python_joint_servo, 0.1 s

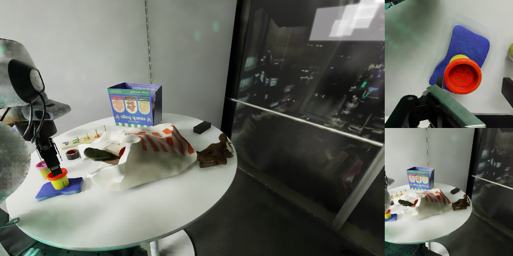R joints 58 -22 -19 -168 -15 146 75, 238 218 82, 1 0 -100, 37 93 0, 75. Camera 33 -321 426, 84 33 -43, 39 -92 4
arm.servo_j([1.019, -0.391, -0.327, -2.937, -0.266, 2.544, 1.317])
arm.gripper.move(0.075)

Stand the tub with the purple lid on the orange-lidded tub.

arm.servo_j([1.122, -0.318, -0.284, -2.764, -0.158, 2.440, 1.355])
arm.gripper.move(0.074)
